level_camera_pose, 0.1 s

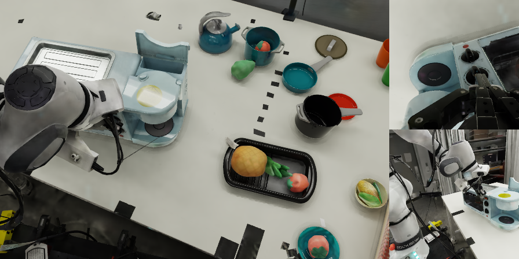R -215 685 395, 4 93 37, -89 -13 44, 1. Camera 874, 0 88 48, 100 0 0
R446671349504593537411487544001

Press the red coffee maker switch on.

R445672353504593537411486544000
